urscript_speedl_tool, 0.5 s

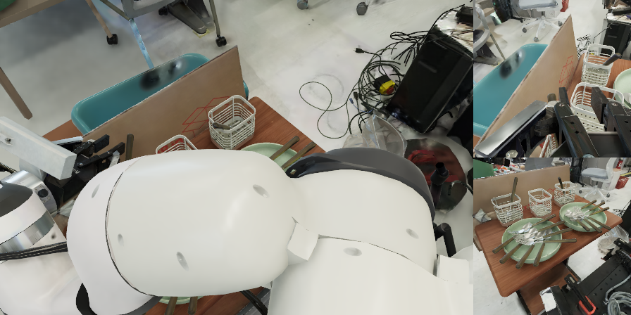R -227 591 414, 42 40 82, 88 3 -47, 31. Camera 822, 0 84 55, 100 0 0

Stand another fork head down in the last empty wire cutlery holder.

speedl(in_tool([0.028, 0.113, 0.038, -0.54, -0.32, 0.31]), a=5)
rq_move(124)
